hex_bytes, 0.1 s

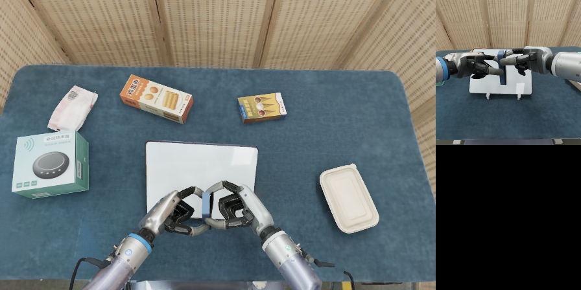R -1 636 103, -97 -22 6, 0 26 97, 54, tips -27 90 123, -42 135 140, -45 75 99, -54 73 77, -71 74 70. L -15 663 90, 98 17 -5, 0 26 97, 60, tips -1 90 124, 13 140 150, 23 79 88, 35 78 70, 53 83 64. Camera 847, 2 93 37, 100 -2 0

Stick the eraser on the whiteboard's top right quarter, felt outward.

8008008008008008008FD8008008008008008008008008008008008008008008008057FE7F67F17FD7FE406800800800800800800800800800800800800800800800
